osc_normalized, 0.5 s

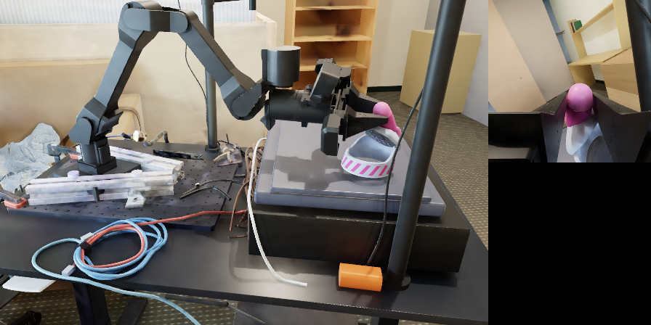R 600 125 251, 98 20 2, 20 -92 -35, 26. Camera 720 -547 459, -46 78 -43, 86 50 0

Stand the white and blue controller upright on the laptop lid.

[0.001, -0.002, -0.051, 0.000, 0.000, 0.000, 1.00]
